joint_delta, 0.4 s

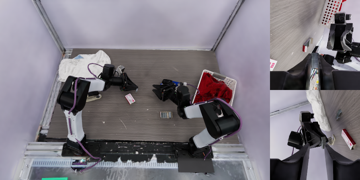R joints 18 90 21 51 -18 95, 334 -105 118, 76 58 -28, -34 -1 -94, 29. L joints -20 115 61 16 53 -62, 354 13 95, 17 -91 -37, 16 -34 93, 11. Camera -166 -1 948, 50 2 -86, 1 -100 -1

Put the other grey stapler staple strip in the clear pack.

R509509499562521523501 L431582504851460161496
